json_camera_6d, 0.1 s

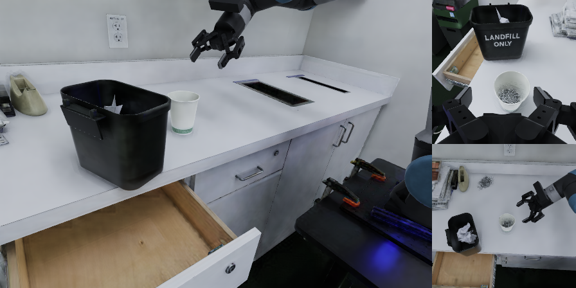R -26 -223 664, -49 83 -27, -83 -35 44, 85. Camera 329, 11 -87 -49
{"arm": {"position": [-0.026, -0.223, 0.664], "rotation": [-0.270, -0.443, -0.855, -0.828, -0.346, 0.441], "gripper": 0.085}}

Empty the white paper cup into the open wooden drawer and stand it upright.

{"arm": {"position": [-0.031, -0.203, 0.676], "rotation": [-0.221, -0.502, -0.836, -0.847, -0.326, 0.420], "gripper": 0.085}}
